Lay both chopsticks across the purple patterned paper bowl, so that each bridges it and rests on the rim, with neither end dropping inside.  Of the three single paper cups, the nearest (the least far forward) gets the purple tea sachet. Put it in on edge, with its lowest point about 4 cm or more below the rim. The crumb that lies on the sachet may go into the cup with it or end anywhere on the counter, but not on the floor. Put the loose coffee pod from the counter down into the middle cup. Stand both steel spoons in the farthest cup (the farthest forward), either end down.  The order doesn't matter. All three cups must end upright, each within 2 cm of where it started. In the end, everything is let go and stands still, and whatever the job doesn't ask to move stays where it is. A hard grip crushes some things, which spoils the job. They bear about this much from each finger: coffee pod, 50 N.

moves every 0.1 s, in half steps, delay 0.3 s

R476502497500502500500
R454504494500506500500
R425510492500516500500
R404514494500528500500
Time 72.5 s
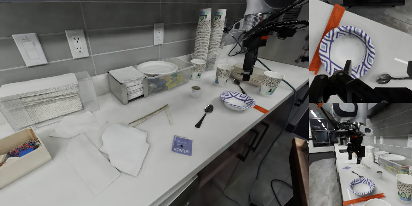C533 R590562389509599487442494419088e652452310

R416512500501526498500
R414514501499532498487
R410516502499540498487
R422512503498536499490
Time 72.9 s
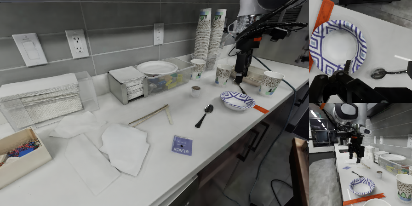C533 R580564387508599486436494423088e648453312

R416514502501540498487
R410516502501546498488
R402516500501552498488
R401518497499554498494
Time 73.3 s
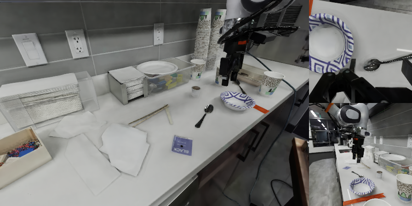C533 R570566386506599484424495435075e642453316

R402520498498556499487
R404520498498556499487
R406518499499556498475
R406518499499556498484
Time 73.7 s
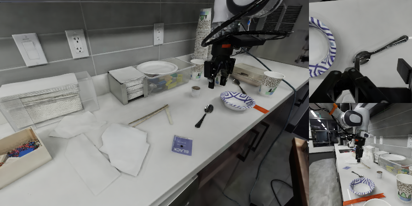C533 R557569384503599483410496456063e635455319

R407516497499556498488
R407518497498558499495
R409518497498558499500
R409518497498558499500
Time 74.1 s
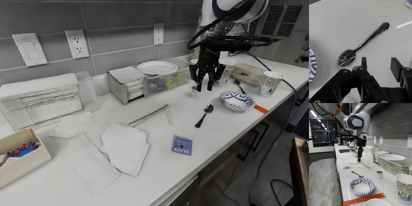C533 R545572383500599483402497482038e628457323

R409518497497556497500
R407518495497556497500
R403518496497556497500
R401520495498558499500
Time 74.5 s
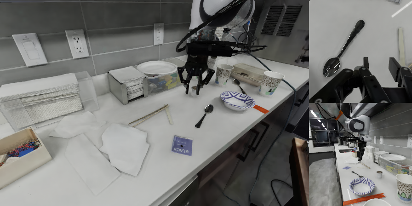C533 R533574382496599483401497510038e622460325

R399522496498558499500
R397522496498558499500
R395524495496556499500
R395524495496552499500
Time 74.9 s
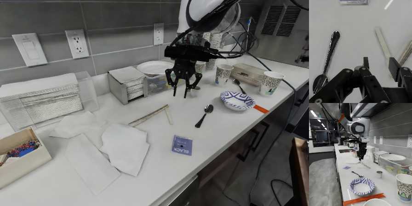C533 R521577381492599485407498537038e615463327

R419518498498538499500
R427518501498532499500
R434516503498530499500
R436514504498528499500
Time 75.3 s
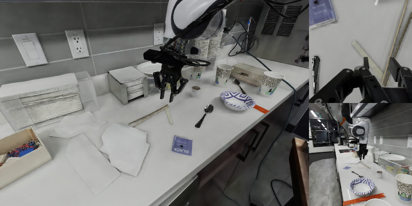C533 R508580379490599487418499558038e608467328

R449510503498522499500
R453512503498518499500
R459512504498516501500
R463510504499514502500
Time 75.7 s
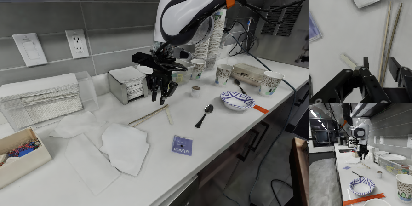C533 R501583378489599488426500567038e603471329

R465510504499512502500
R468508503500512500500
R468508501498512499500
R468508501498512499500
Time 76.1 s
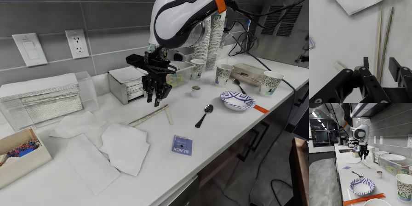C533 R497584378488599488429500570038e600473329

R474506503498510499500
R480504502498508499500
R487502502498506499500
R489500501
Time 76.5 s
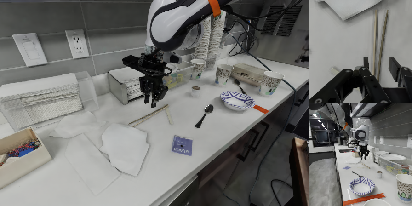C533 R494585378488599489431500573038e598475330

R490500499
R492500498
R496500499
hold
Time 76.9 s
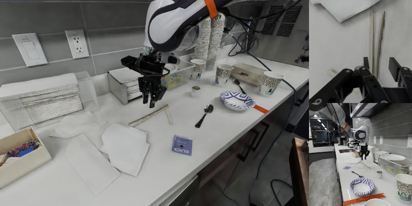C533 R492586379487599489433500574038e597476330

hold
hold
hold
hold
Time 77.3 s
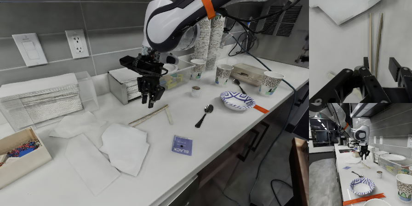C533 R492586379488599488433500575038e596477330

hold
R511524505
R519544512499502502500
R519546512
R519552514
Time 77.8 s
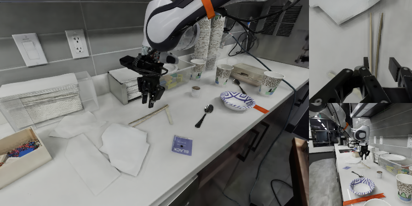C533 R492586379488599488434501575038e596477330

R517548512
R517544512
R514530508503496505500
R510526507503496505500
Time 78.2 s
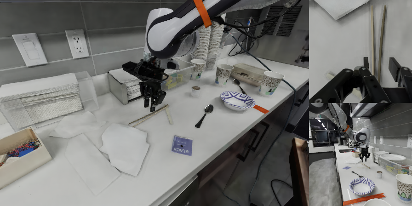C533 R494593380489599488436502577038e595479331

R506524506503496505500
R506524506503496505500
R505524506503496505500
R505520504503494505500
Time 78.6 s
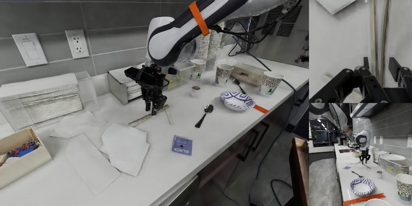C533 R495597381489599488436502577038e594480332

R505520504501494504500
R505520504501494504500
R503518503502494507500
R503514505502494507500
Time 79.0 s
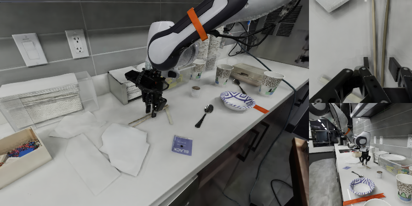C533 R495600381489599488437502577038e593481332

R505514504503494505500
R506514502501494504500
R508514502501494504500
R508514502501494504500
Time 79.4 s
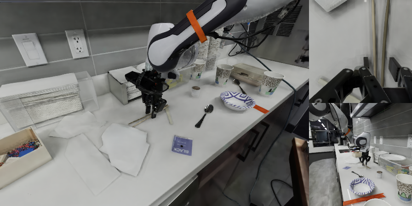C533 R495601381489599488436502577038e593482332

R508514502501494504500
R508514502
R508514500
R509514498
R509514497
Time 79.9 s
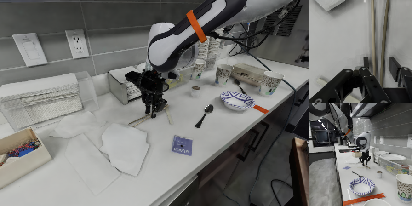C533 R494601382488599489435501576038e593482332

R509512497
R509512497
R509506497500500500486
R509500497500500500486
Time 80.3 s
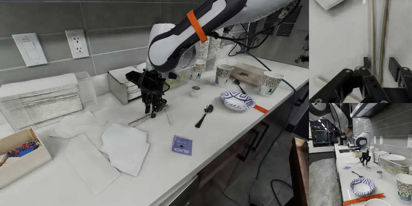C533 R494601382487598488435500576038e593482333

R512502495501500498465
R512498495501500498475
R512498495501500498477
R512500493499500498486
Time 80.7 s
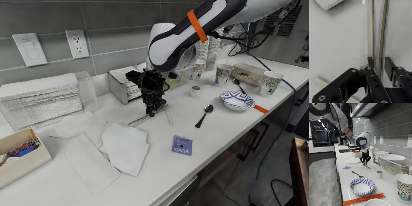C533 R494601382486598489435500576023e593481333

R512500493499500498491
R512500493499500498491
R512500493499500498491
R512500493
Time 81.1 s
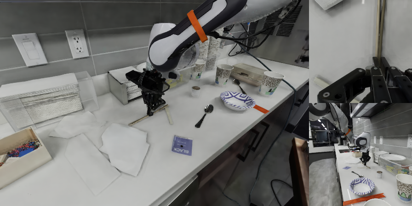C533 R494601382486598489435499576009e593481333

R512500493
R512500493
R512500493
R516482494
R522464496
R550444501
R573426507
R593418511
R603420510
R609426506
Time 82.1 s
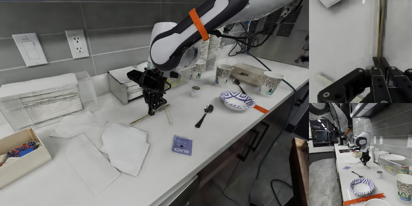C533 R498598383487598489435500576009e596479332

R610436504501496498491
R610442502
R608446503
R609452506
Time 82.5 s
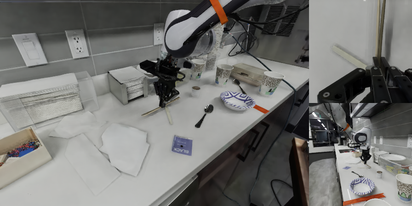C533 R511591387487598489436500577009e604471330

R610456508502496501491
R610460510
R609464512
R607468513504496501491
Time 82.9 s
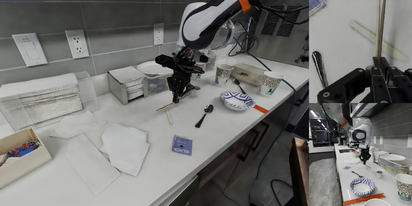C533 R525587388487598488435501576009e614464328

R606470515504496499491
R604474517504494499491
R603476519504496499491
R602478521506496502491
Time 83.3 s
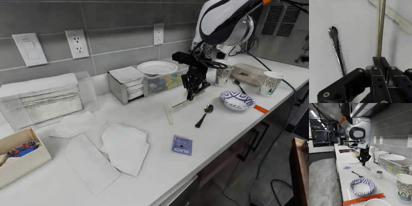C533 R541585390487598486435502576009e622460326

R602478521506496502491
R602476521506496502491
R602476521506496500491
R602474522506496500491
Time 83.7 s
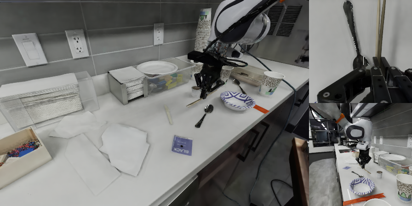C533 R555585393487598486434502575009e629457325

R600474522506496502491
R600474522506496502491
R600476522504496501491
R592476520
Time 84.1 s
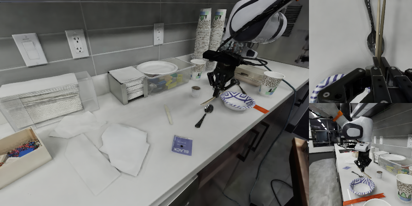C533 R570585396488598486434502575009e636455323

R580476518
R567476514
R546478508
R538480505
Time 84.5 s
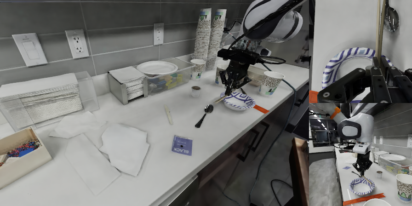C533 R584584400487598487433501575009e642454321

R536482507
R535482509
R535482509
R533482508
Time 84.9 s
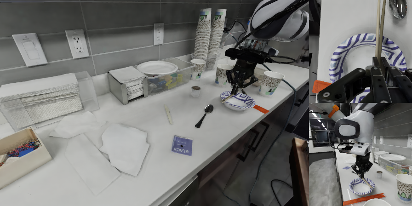C533 R589584400487598487433501574009e644454320

R531482507
R529482507
R529482509
R523480507
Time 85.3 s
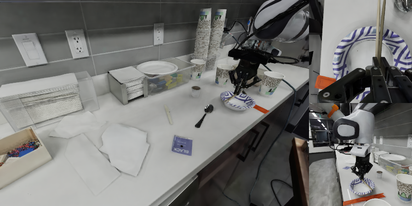C533 R593585401487598487433501574009e645454320

R517480507
R513480506
R511480505
R511480505
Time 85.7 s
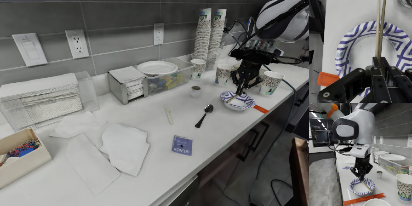C533 R595585401487598487433501574009e646454320

R511480505
R510480503
R508486500
R504492499
hold
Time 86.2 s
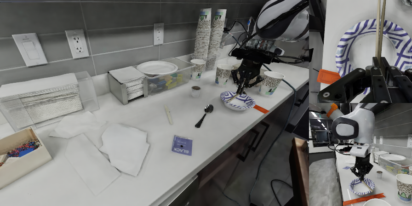C533 R596584402487598488432500573009e647454319

hold
R501504498
hold
hold
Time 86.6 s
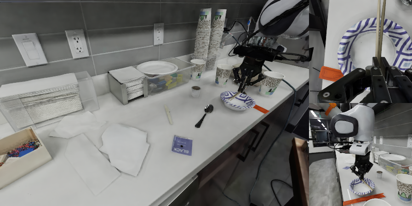C533 R596582402487598488432500573009e648453318

hold
hold
hold
hold
hold
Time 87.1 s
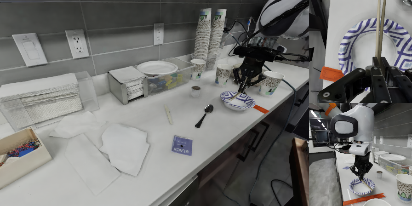C533 R597582402487598488432500573009e648453318

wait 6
R496512501
R494522500
R494522500
R491526502
R491526503
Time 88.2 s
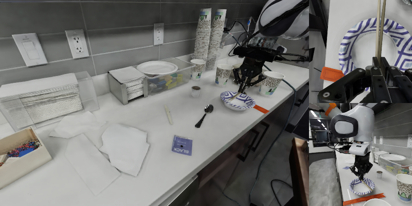C533 R597583401488598487432501574009e647453319

R489524503
R489522503
R487520502
R485520502502500507491
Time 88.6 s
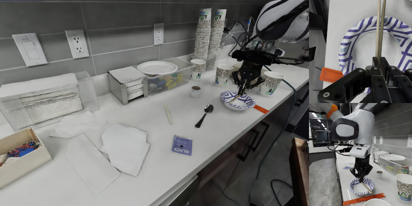C533 R597586402490599487432503573009e645454321

R485522502502498507491
R485516500502498507491
R487512500502498507491
R487506500502496507491
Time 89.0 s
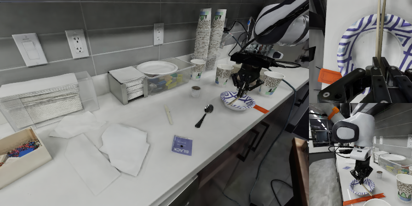C533 R597589402490599487433503574009e644454322

R487504500502496507491
R487502500502496507519
R487502500502496507519
R489504501502498507519
